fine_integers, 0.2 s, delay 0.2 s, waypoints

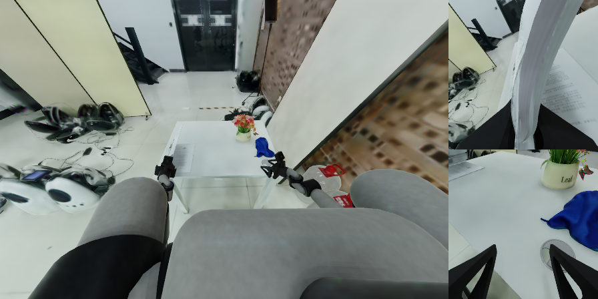R 515 -191 65, 72 58 -38, 63 -78 -1, 68. L 531 384 79, 97 14 -18, 5 -91 -41, 16. Base. Camera 63 58 661, 70 0 -72, -1 -100 0
51501,-19106,6533,-22087,-7710,-14710,6827,53115,38415,7915,-21523,3098,-17367,1598,0,0,0

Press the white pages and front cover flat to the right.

51704,-18707,7333,-21802,-7718,-14986,6902,53304,36814,7115,-20675,4223,-16693,88,0,11,4
